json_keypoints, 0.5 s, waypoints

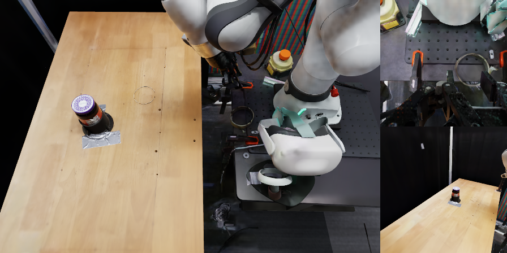R 211 10 165, -51 -5 -86, -3 100 -4, 41. Camera 320 480 745, 3 -46 -89, -100 -7 0
{"arm": {"points": [272.5, 15.7, 268.1, 212.1, -20.6, 166.3, 210.5, 40.7, 163.9]}}

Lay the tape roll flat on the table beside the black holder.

{"arm": {"points": [236.1, 5.3, 115.5, 172.2, -25.7, 14.0, 172.5, 36.3, 13.8]}}
